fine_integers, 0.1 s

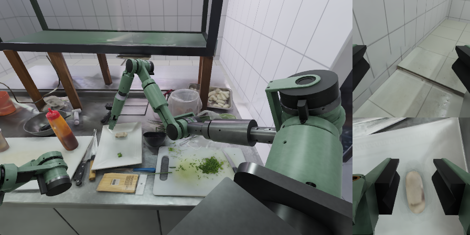R 790 -228 99, 31 31 -90, 73 -68 2, 32. L 605 341 176, 18 95 -25, 98 -19 0, 74. Base. Head -41 37. Camera 87 -37 631, 60 -53 -60, -66 -75 -1
79041,-22837,9902,-26664,-11726,-6211,3190,60454,34077,17627,-15547,-12807,-11972,7417,0,0,0,-7147,6524

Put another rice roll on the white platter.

79103,-25042,10555,-27090,-11469,-6288,3322,60450,34077,17618,-15545,-12805,-11969,7540,0,0,7,-7136,6525
